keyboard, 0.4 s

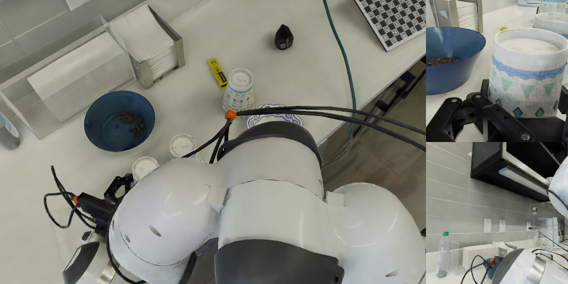R -144 831 330, 34 21 92, 94 -1 -35, 73. Camera 882, 0 89 45, 100 0 0

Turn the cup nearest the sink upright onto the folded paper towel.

> a6 r45 s16 x1
